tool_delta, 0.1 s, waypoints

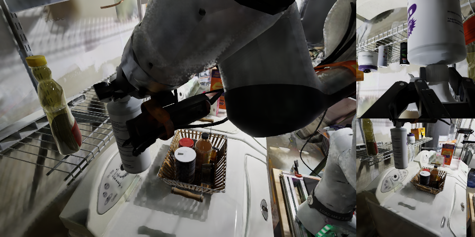R -121 173 368, -49 57 66, -80 1 -60, 32. Camera 650, 0 54 84, 100 0 0

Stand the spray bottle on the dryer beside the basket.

R576521541497498500468
